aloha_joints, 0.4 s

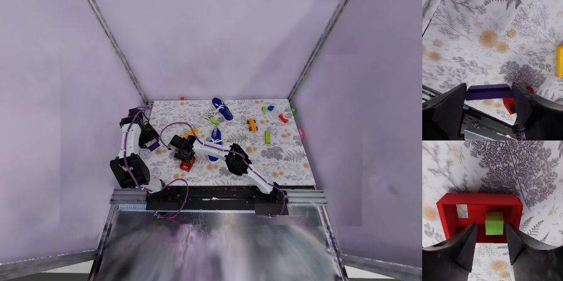R joints 65 141 126 -56 -1 -4, 216 176 39, 12 32 -94, 93 -36 0, 41. L joints 16 86 75 -65 -4 -26, 273 383 151, 23 14 -96, 67 -74 6, 63. Camera -174 6 953, 50 3 -87, 1 -100 -2
[0.287, 1.493, 1.310, -1.128, -0.069, -0.450, 0.75, 1.141, 2.464, 2.206, -0.970, -0.021, -0.061, 0.49]

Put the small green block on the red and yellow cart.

[0.287, 1.493, 1.310, -1.128, -0.069, -0.450, 0.27, 1.140, 2.462, 2.161, -0.932, -0.022, -0.059, 0.00]
